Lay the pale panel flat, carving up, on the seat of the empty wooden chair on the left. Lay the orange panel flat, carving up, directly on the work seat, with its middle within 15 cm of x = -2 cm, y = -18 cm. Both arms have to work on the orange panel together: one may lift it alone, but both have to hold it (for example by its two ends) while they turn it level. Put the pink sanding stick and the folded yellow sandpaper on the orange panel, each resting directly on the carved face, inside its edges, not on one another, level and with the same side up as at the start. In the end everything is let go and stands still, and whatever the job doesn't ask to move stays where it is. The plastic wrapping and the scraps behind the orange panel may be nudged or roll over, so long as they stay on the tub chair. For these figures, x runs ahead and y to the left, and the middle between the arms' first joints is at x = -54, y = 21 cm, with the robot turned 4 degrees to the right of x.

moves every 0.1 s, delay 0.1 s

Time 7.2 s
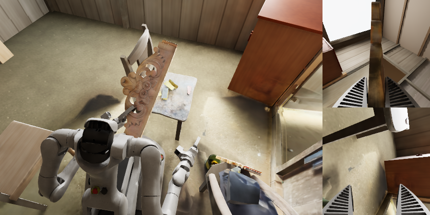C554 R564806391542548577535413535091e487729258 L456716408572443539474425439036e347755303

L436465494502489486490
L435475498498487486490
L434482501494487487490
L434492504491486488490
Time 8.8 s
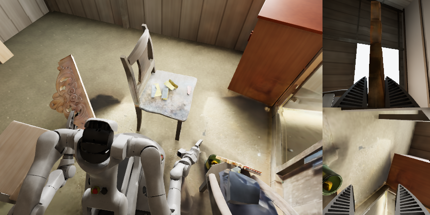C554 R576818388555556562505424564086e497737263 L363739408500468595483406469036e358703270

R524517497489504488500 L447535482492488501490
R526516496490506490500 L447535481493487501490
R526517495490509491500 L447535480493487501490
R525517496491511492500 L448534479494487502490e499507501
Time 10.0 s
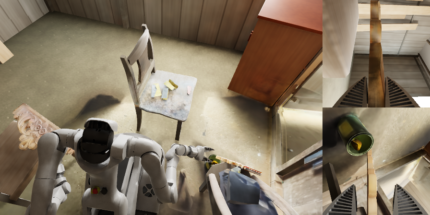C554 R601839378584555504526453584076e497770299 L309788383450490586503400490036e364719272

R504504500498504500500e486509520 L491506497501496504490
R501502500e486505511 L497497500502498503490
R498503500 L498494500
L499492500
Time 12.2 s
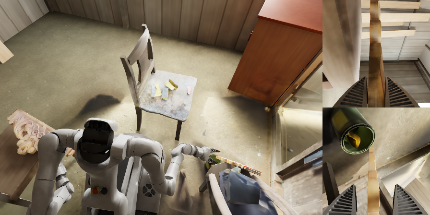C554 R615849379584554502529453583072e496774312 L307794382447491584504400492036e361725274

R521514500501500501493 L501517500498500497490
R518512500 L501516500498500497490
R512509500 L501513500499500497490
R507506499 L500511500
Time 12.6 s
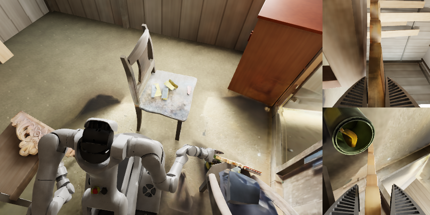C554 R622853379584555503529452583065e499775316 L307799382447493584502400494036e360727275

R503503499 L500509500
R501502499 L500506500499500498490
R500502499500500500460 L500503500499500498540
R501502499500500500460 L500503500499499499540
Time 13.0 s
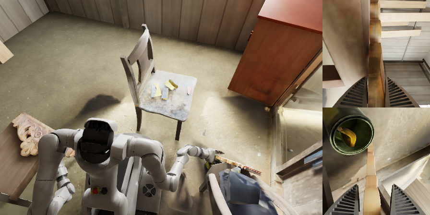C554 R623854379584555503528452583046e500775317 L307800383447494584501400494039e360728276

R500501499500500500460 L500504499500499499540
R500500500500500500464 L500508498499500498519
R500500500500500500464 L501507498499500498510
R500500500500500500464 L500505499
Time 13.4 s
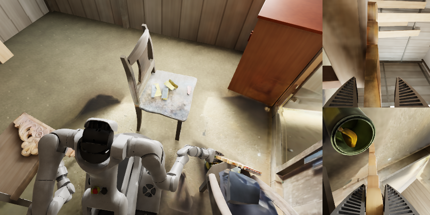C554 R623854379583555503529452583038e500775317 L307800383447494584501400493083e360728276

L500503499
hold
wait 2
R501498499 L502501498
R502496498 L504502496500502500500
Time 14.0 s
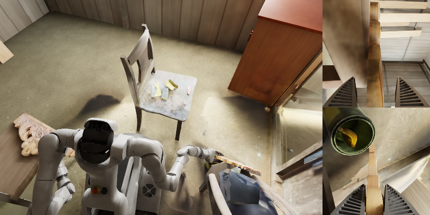C554 R623854379583555503529452583037e500775316 L307801382446495584500400494083e359727276

R505490497501499500490 L508502491500504501500
R507484496501498501490 L512501487500506502500
R509476498501497502490 L520501481500509501500
R509471502502496503490 L525500476499511500500
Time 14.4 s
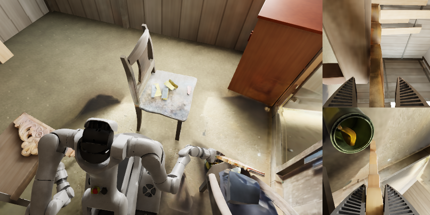C554 R624850378581558505529452583037e503773312 L312801377452494588501400493083e358725275

R504471513503494505490 L532501473496513498500
R498474522503492508490 L538501472494514496500e502472490
R493480529504491510490 L543502478492515494500e504468489
R488488533504490512490 L545503482491514492500
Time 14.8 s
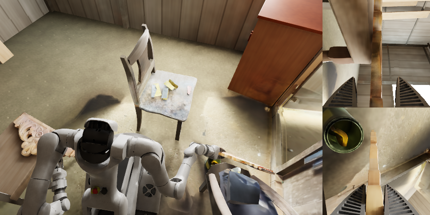C554 R623842387570569517528451582037e510770306 L328802366472504596493400502083e355714273

R482494532504490513490 L549502492491516490500
R480496530504490513490 L552501498491517489500
R478495523504488512490 L551498504493517487500e488472500
R477493518504487511490 L550495507494517485500e487476502
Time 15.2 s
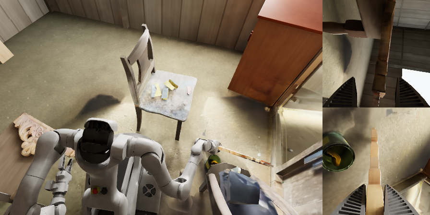C554 R615841398555578529527450583037e515767304 L346803366492517598480403515083e351704272

R477486507503485508490 L546487513496516484500
R478478499503483506490e515478469 L544481516497515484500
R478473490502483503490e513473463 L541470520498514485500
R476473483500483502490 L541463523500515485500
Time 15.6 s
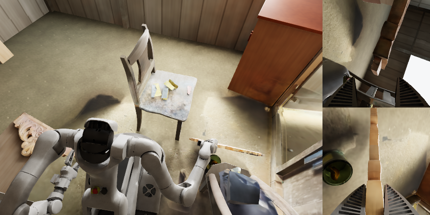C554 R605834399538582543515449585036e520760295 L363796372516521597464410525083e344696275

R473472479499483502490 L542458524502516487500
R473471477499483501490 L544457524503516489500e482485512
R471470475499485502490 L547460523503517490500e483490512
R470470473499486503490 L550464522503518491500
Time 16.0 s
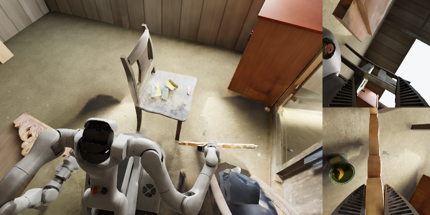C554 R595822391525583549497450586036e523749282 L380780382539513591455416531083e334691281

R472468471499487503490 L554474518502520491500
R473466470499488503490 L557481515501521491500
R475463471499490503490 L559486513500521492500
R477461472499492504490 L560489511500521493500e476530525
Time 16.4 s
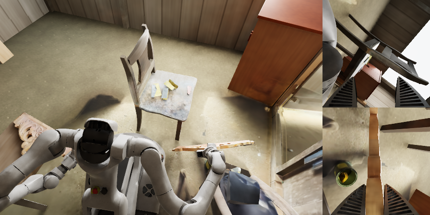C554 R585808380514584552485450585036e523737272 L401773388563508577456422544083e325695289

R480458474499493503490e500463478 L561493510499520493500e479534527
R481457475499494502490e499461479 L560494512498519494500
R480456480499495502490 L562496511496518496500
R480455484498495503490 L562499510495517497500
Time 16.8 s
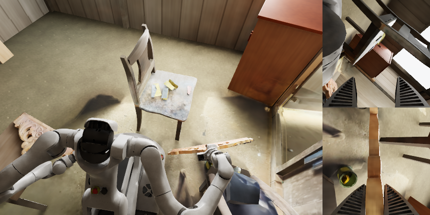C554 R577790371506585553480449584036e524724265 L425772392581505558462429559083e316708301

R480455489498496503490 L561501509494515498500e489539537
R480455494497497503490 L560501510494513500500e495541535
R477456500497498503490 L558500511494511501500
R478458503497500504490 L556500510494510502500
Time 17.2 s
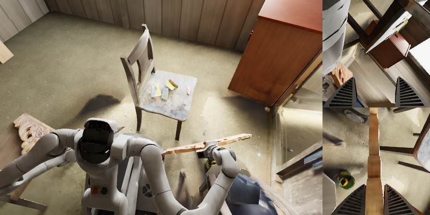C554 R569771369501586550479451584036e525709262 L449774393591510541473438574083e313723315

R478459509497503505490 L552501509494509503500
R479460514497504506490e506444501 L550501509494509504500e517549524
R486465518498507505490e505446504 L548502508494508504500e525553518
R493471519499509505490 L546499510494505504500
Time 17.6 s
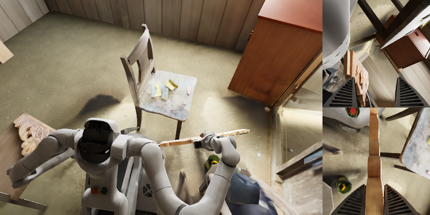C554 R561754375497587549487451586036e528693262 L470777392595519526487447584083e318741327

R501478516500509503490 L544499509494504505500
R504483514501508502490 L542499509496504506500
R505489510501506501490 L535497511497503505500e542543518
R504492507502503501490 L529495512498501504500e540535514
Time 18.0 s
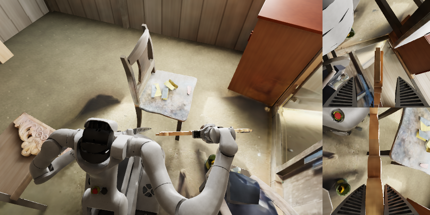C554 R563747381499587550499450587035e529685263 L487778392594529517498455589083e331758335

R502495504 L520495509
R501496503 L512496508500500501500
R500497503 L505499506
R500497503 L501500506
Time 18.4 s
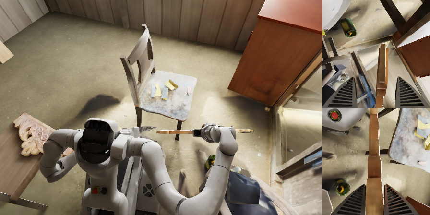C554 R563747381499587550499450587035e529684263 L493777393594530515499457590083e339766338

R500498502 L499501504
R500498501 L499501503
L499501503
L499501503
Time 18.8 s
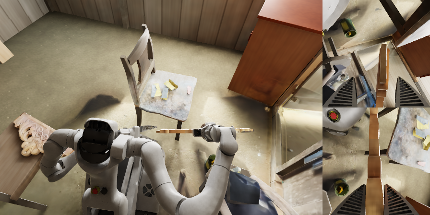C554 R563746382499586551499449586035e529684263 L493777393594530515499457590083e340766339

L499501502
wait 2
R501500500500501499490 L505500503501499501500
R502500500500502497490 L510499505
R503501499499503495490 L521498510503499501500
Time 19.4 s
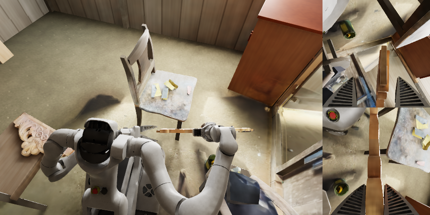C554 R563746382501586551500449586035e528684263 L495777394594531516499456590083e343768341

R505500499499504493490 L529499515505499502500
R506500499500505492490 L534500515505499501500
R507500499501505491490 L536503515503499500500
R506499499501504494490 L536507513502499500491
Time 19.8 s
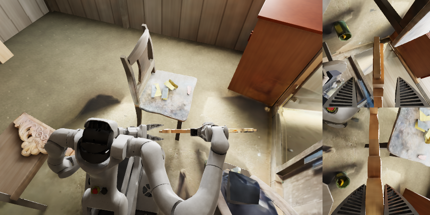C554 R565746382512586550499450586035e525683261 L508779398593532519499451587083e355773347

R504499500500503496490 L536508512501499500491
R503499500 L530508509500499500483
R502500500 L525506508500500500489
R502500500 L517504506500500499490
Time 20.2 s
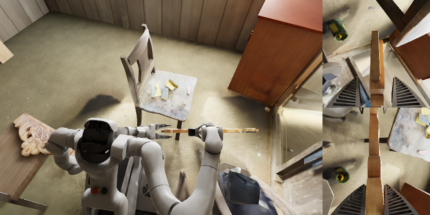C554 R565746382516585550500450586035e524683260 L520783401592533520499451587061e365776352

R502500500 L511501504
L506500500
L503498498
L502498498
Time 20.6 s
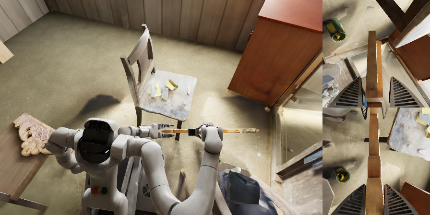C554 R566746382516585550500450586035e524683260 L522783403592533520498450587057e368776354

L502498498
L502498498
L501498498
L501499498
hold
L500500499500500500495
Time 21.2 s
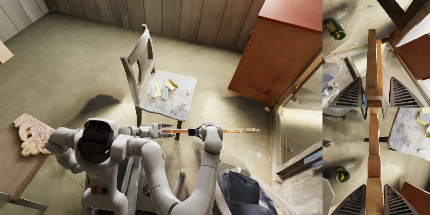C554 R566746382517585550500450586035e524683260 L522783403593532520498450587057e368776354

L500500499500500500495
L500500500500500500491
L500500500500500501491
L500500500500500500491
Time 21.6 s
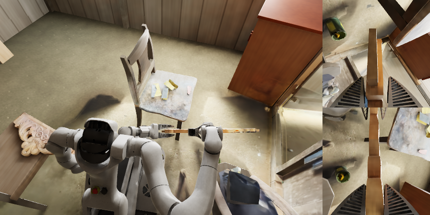C554 R566746382517585550500450586035e524683260 L523783402593532520499451587044e368776354

L499500501500500500491
L499500502500500500491
L499501501500500500491
L499501501500499500491
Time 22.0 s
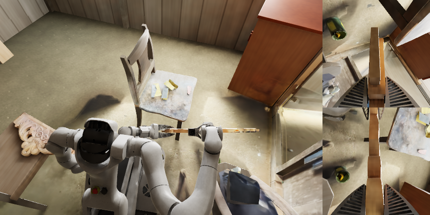C554 R566746382517585550500449586035e524683260 L523783402593532519499451587035e368776354

L500500501500499500495
L500501501500500501495
L500501501500500501495
L499501501500500500506
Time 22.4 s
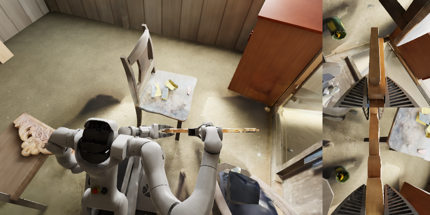C554 R566746382517585550499450586035e524683260 L523783402593532519499451587035e368776354

hold
hold
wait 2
R501501501501499500490 L500500502501499500500
R502501502502499500490 L499499504502499501500
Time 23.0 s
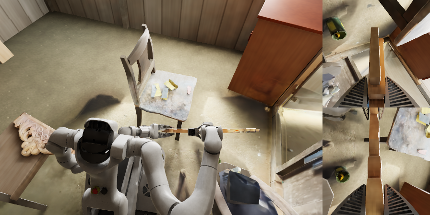C554 R566746382516585550499449586035e523684260 L523783402593532520499451587035e368776354

R504502506505499499490 L498498508504497501500
R505503510507499498490 L498497512506496502500
R507503514510498497490 L497495516508495502500
R507503518512498497490 L496493520509494503500
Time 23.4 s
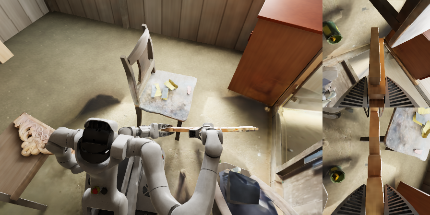C554 R567748385517580557496442582035e522690258 L522782406591532527496444583035e369776354

R507502520514498497490 L495491522511494503500
R508502522515498497490 L494490523512493503500
R507501522516498498490 L494489522513493503500
R507501522516498498490 L494488520513494503500
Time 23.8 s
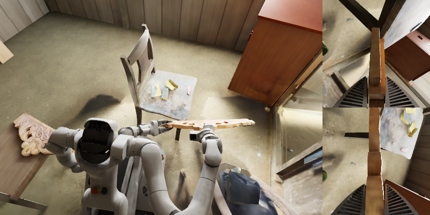C554 R570750393518567572492428569035e518703257 L519779416586531541491430571035e370777355

R507500522516499498490 L494487519513494503500
R507499521516500498490 L494487519512494503500e506501498
R506499520517500499490 L494487518512495503500e506501497
R506499520517500499490 L495487515513495503500
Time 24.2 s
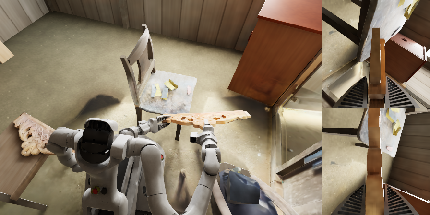C554 R572752402518548586489414550036e512720258 L516774425580526554490417555035e372777356

R506499519517501499490 L494486514513495503500
R505499519517501500490 L493485514513495503500
R503498519517501501490 L493484514514495503500
R502499518516501501490 L492484514514495503500
